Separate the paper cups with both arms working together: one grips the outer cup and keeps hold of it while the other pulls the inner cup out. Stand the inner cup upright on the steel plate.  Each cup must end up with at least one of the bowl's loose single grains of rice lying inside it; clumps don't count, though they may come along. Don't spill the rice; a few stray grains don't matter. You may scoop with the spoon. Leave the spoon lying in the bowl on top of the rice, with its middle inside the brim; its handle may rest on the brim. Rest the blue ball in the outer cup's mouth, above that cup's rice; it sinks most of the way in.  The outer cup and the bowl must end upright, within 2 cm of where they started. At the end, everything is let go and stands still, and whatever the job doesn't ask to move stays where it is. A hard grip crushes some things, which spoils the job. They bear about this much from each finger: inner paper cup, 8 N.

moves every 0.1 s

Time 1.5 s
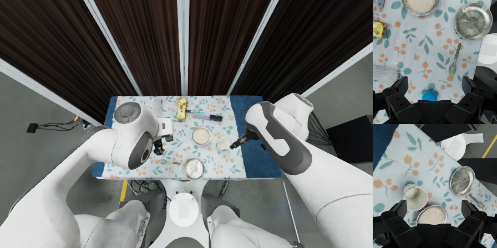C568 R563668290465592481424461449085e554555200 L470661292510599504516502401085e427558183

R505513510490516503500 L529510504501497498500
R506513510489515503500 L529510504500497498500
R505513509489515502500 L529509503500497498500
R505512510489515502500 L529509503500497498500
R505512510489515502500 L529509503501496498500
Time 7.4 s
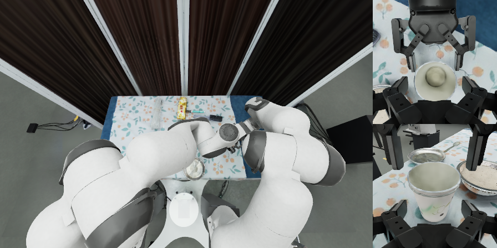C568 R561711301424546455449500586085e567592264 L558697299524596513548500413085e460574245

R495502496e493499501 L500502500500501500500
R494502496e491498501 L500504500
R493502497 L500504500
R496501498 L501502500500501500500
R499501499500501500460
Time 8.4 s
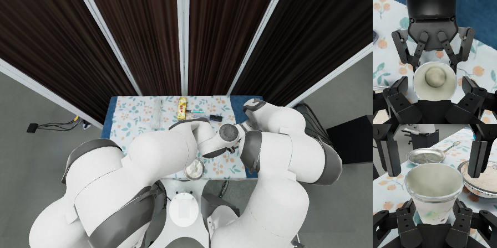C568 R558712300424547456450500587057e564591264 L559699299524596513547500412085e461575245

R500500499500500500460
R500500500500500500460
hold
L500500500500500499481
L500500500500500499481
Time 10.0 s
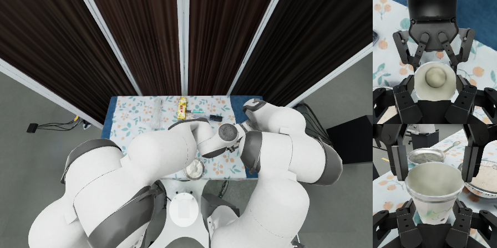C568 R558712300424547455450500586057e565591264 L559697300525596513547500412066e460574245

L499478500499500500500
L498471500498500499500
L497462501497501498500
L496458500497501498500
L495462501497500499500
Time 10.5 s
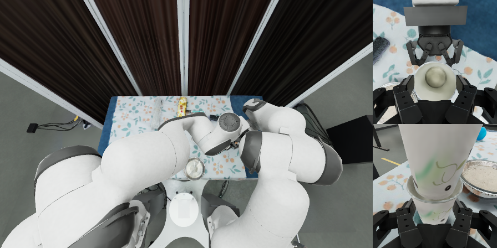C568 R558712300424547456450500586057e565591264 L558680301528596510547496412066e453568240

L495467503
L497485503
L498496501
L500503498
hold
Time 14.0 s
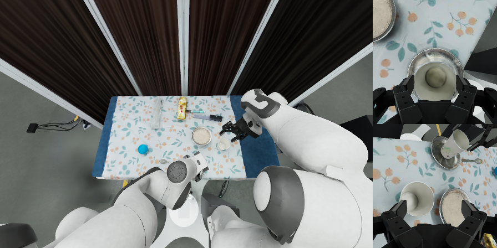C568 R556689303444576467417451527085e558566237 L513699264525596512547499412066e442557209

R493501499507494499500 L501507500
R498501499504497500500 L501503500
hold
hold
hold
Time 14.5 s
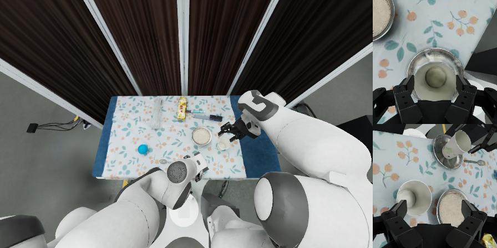C568 R555689303446578469416451521085e557565235 L513700264525596512547499412066e443557211

hold
R496501499505494500500 L500502500
R491502500511488499500 L500503500
R486502500513486498500 L500503499500500500519
R487501499512486498500 L499503499500500500519
R490501499512487498460 L499501500500500500516
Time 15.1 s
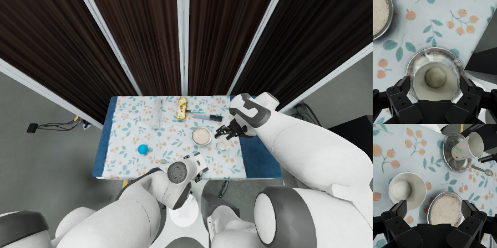C568 R550690304454585472413451492083e555562230 L513701264525596512546499411082e443557211

R490502500512486498460 L500496500500500500507
R488501499511485497460 L496485501
R488501500511485497460 L492475503
R489501500511486497460 L479479506499500502500
R490501499510486497460 L470491508499499503500
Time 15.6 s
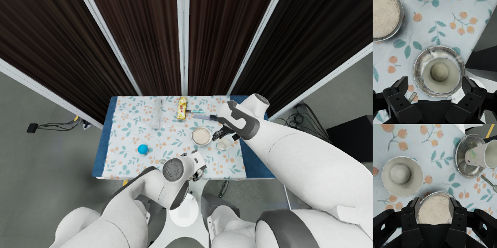C568 R545690304466592479418460458042e553560224 L507693266523597512547499412085e437556201

R490502499509485497467 L465501512499499503500
R489501500509484497475 L467501512499500503500
R489501500509484496484 L468501511498500503500
R489501500509485496493 L468501511498500503500
R489501500509484496500 L468502511498500503500
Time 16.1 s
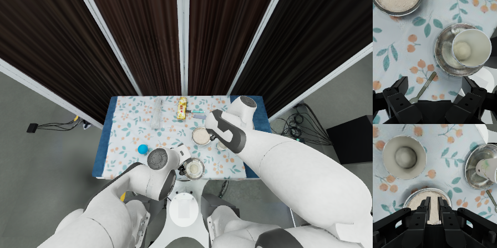C568 R539691305477596486434474429013e551558219 L490695273518598509548499412085e434556198

R490501499508484495500 L468501511498500503500
R490500499507484495500 L467501511499500503500
R489501500507484495500 L467501511499500503500
R490501501507484495500 L467502511499500503500
R490501500506484495500 L468501511498500503500
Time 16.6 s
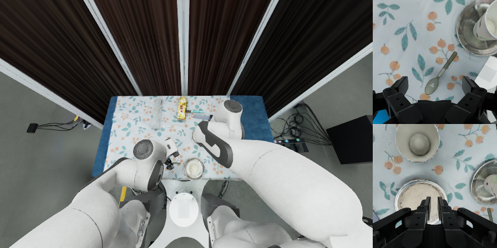C568 R533692305490599493458490410013e549558217 L473696279513599507548500412085e433556198

R489500499505484494500 L467501511498500503500
R490501500505483494500 L468501511498500503500
R489501500505483495500 L468501512499499503500
R489501500504483496500 L468502512498499503500
R490501500502483498500 L468503512498500503500
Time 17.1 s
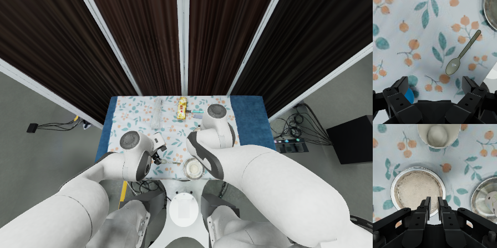C568 R527692306500600499490499401013e547558216 L456697285507600504549500413085e432556200

R489501500501482499500 L468503512498500502500
R490503501500482500500 L468502512499500502500
R489505501500482500500 L468502511498500503500e502500511
R489507501500482501500 L469502512498500503500
R490507501500482501500 L469503512498500503500
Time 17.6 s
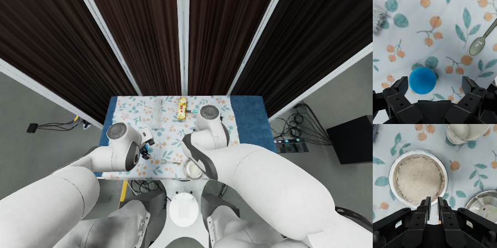C568 R522694306501600500522499402013e546558218 L441698290503600501550499413085e432555206

R494504501500490501500 L482503507
R495505502500490500500 L487509504
R494506501501485500500 L489513504499500501500
R494507500501490500500 L487512504
R496507500500489501500 L494504504
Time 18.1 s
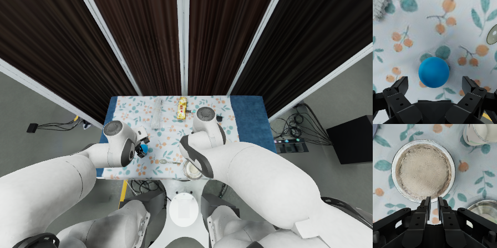C568 R519697306500600500546500411013e544559221 L432703293501600499550499414085e430556215

R497508500500484500500 L501498501
R496511501500482501500 L501498499
R496512501500483500500
R498507502500491500500
R499505502501492500500
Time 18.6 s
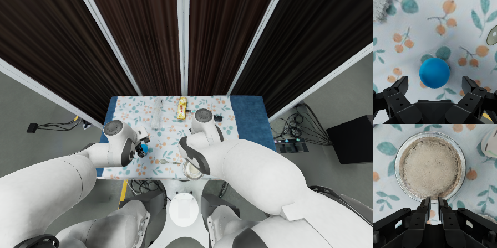C568 R518702306500600500568499427013e543561225 L432702293501600499550499413085e430556214

R499505501501488501500
R500508500500488501500
R500508500500494501500
R499508500
R498505500
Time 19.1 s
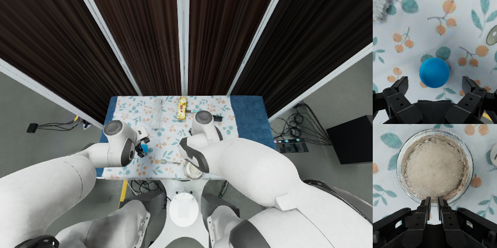C568 R518705306500600500577500436013e543561227 L432702293501600499550499413085e430556214

R499502500
hold
hold
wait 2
R500501502500497499500
R501502505501495499500
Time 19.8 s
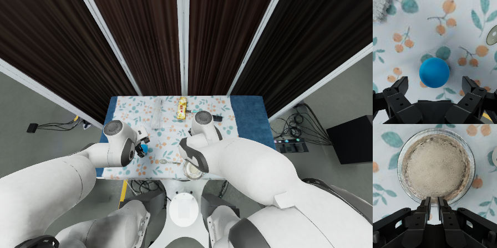C568 R518705307500600500579500438013e542562228 L432702293501600499550499413085e430556214

R501503506501495499500
R502504507501495499500
R502504507501494499500
R501504506501495499500
R502504506501495499500
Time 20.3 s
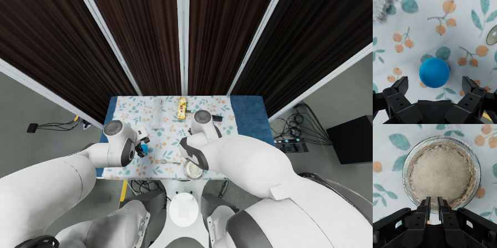C568 R518707309501600502585500447013e542563230 L432702293501600499550499413085e430556214

R502504507501494499500
R502504507501496500500
R501505506501497500500
R501506505501497499500
R500505505501497499500
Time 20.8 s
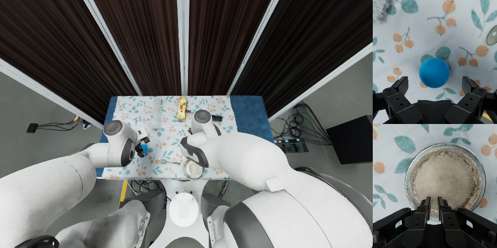C568 R519709312502600504588500453013e542564233 L432702293501600499550499413085e430556214

R501506504
R501507502
R501507501
R500505502
R500504501
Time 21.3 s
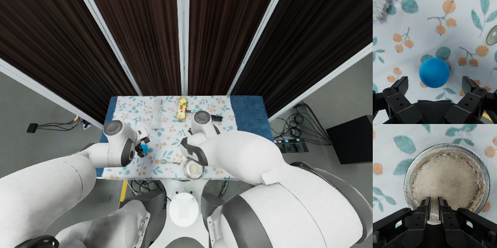C568 R519711313502600504589500454013e541565235 L432702293501600499550499413085e430556214

R500505501
R500506501
R500505501
R501505501
R501506501
R500500500
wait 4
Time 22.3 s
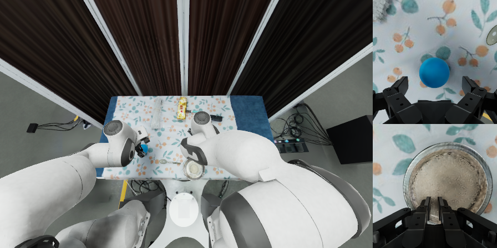C568 R519713313502600504589500454013e541566236 L432702293501600499550499413085e430556214

R500501500
R500501500500500500487
R500501500500500500487
R500502500500500500490
R501501500500500500494
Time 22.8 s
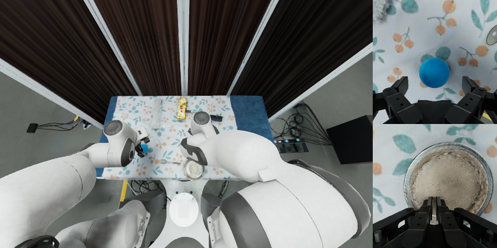C568 R518712313502600504589500454006e541565235 L432702293501600499550499413085e430556214

R501501500500500500494
R500501500500500500494
R500491500
R501480500
R500468494499500500494
R498464487
R496474476497500500494
R496483469496500499494
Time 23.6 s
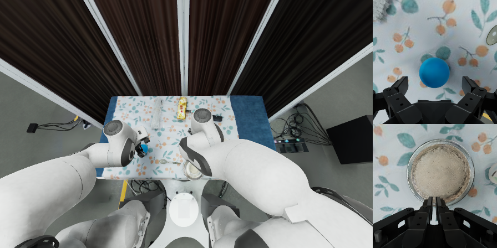C568 R518700306503600501589498454006e544560223 L432702293501600499550499413085e430556214

R495489465497500499494
R494489466498500500494
R495489465497500500494
R496489466497500499494
R495489466497500499494
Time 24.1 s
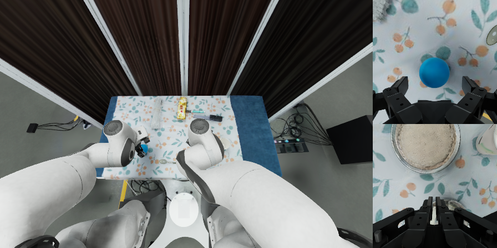C568 R516696288505600496589494454006e546556209 L432702293501600499550499413085e430556214

R495490464497500500494
R495490465497501500494
R495489466497500499494
R495492465
R495495466498501500494
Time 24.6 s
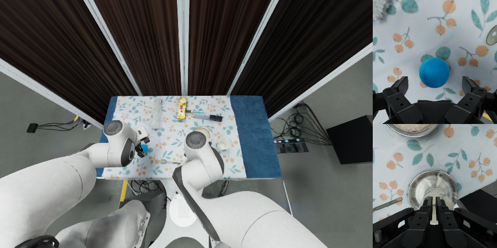C568 R514692270506599491589490455006e550555195 L432702293501600499550499413085e430556214

R498498479
R498507490498500500494
R498515495
R497518494
R497511496500500500494
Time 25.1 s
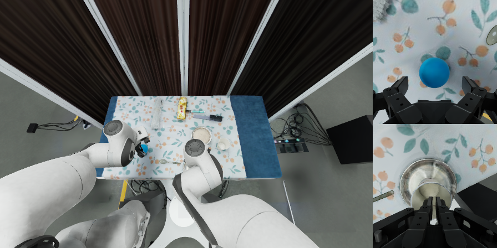C568 R513698265507599488588489455006e549555196 L432702293501600499550499413085e430556214

R498507498
R499507500
R499508501
R499507501
R499506501
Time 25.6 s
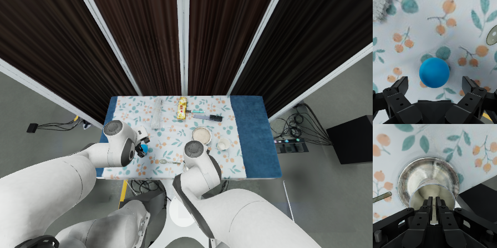C568 R513702264507599488588488454006e547555200 L432702293501600499550499413085e430556214

R500506500
R500506500
R500503501
hold
R499498501
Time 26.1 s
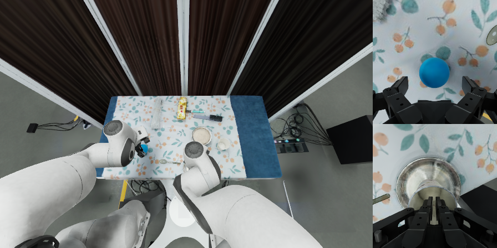C568 R513704264507599488588489454006e546556202 L432702293501600499550499413085e430556214

R499498501
hold
hold
hold
hold
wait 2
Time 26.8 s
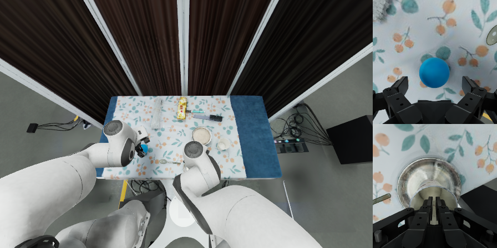C568 R513704264507599488588488454006e547556202 L432702293501600499550499413085e430556214

R500500499500500500514
R500500500500500500507
R500487500500500500507
R500474500
R501466506500501500500
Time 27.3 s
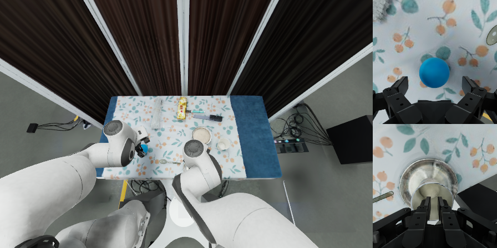C568 R513697265507599489588488454013e549555197 L432702293501600499550499413085e430556214

R501471512501502501500
R502489524501504502500
R504502531502504501500
R504512535502504501500
R502513535502504501500
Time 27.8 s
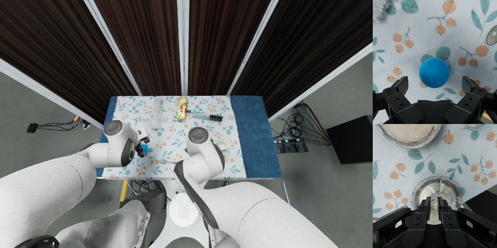C568 R515694279504600492585492447013e548556200 L432702293501600499550499413085e430556214

R502511533503504501500
R503511533503504501500
R503512533503504502500
R503513533502505502500
R501508520
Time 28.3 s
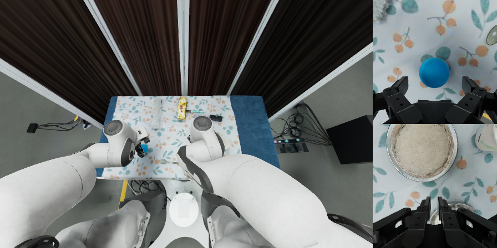C568 R517699295501600496580497440013e545558215 L432702293501600499550499413085e430556214

R500507516501502500500
R500506516502502500500
R502508520502502501500
R502508515
R501506510501501501500
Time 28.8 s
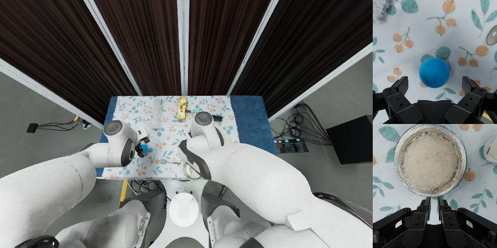C568 R518701302501600499579499438013e544560222 L432702293501600499550499413085e430556214

R499507507
R500508506500501500500
R500508506
R500506507501501500500
R501506507
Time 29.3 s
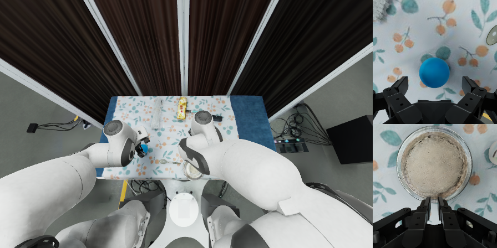C568 R517704305500600500578500437013e543561226 L432702293501600499550499413085e430556214

R501507506501501500500
R501505504
R500503502
hold
hold
R501503503
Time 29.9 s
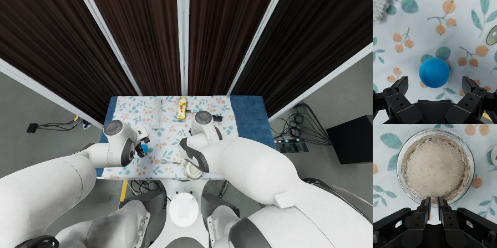C568 R518706307500600500577500436013e543562228 L432702293501600499550499413085e430556214

R503504505501498499500
R503503505
R503503504501498500500
R503503505
R503503504501499499500
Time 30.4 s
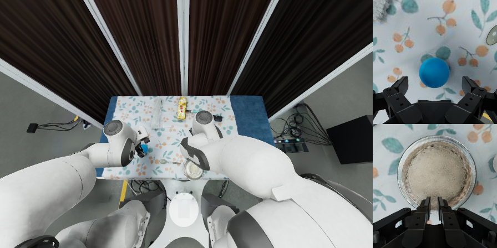C568 R519707309501600502579500438013e542563230 L432702293501600499550499413085e430556214

R503503504501498499500
R502503504501498499500
R503504504
R503504505500498500500
R503504505
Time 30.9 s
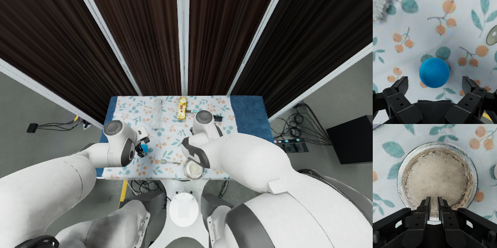C568 R521709311502600503581500441013e542564232 L432702293501600499550499413085e430556214

R502504503501499500500
R501506501
R500507500
R500506501
R500504501
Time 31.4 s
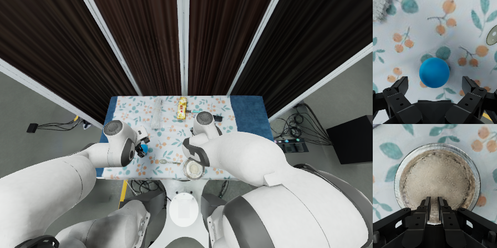C568 R522711311502600504581500442013e542565234 L432702293501600499550499413085e430556214

R500503501
R500504500
R500505500
R500505500
R500505500
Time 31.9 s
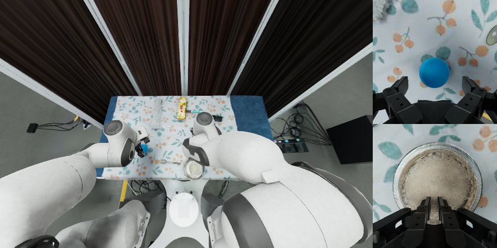C568 R521713311502600504581500442013e542565235 L432702293501600499550499413085e430556214

R500507500
R500500500
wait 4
R500499500
R499499498
R497499496
R497499496
R498499497
R500500499
R501502499
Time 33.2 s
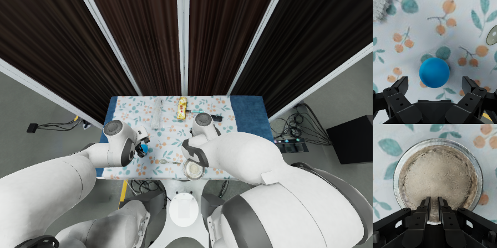C568 R520713311502600504581500442013e541565235 L432702293501600499550499413085e430556214

R501502499500500500487
R501502499500500500487
R501502499500500500490
R501502499500500500494
R501502499500500500494
R501502499500500500494
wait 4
R501491499
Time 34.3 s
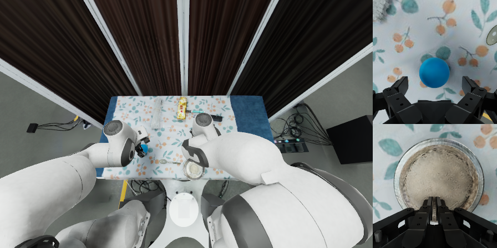C568 R520713311502600504581501442006e541565235 L432702293501600499550499413085e430556214

R501480499
R505468498
R509465496
R520476493
R527484491499500501494
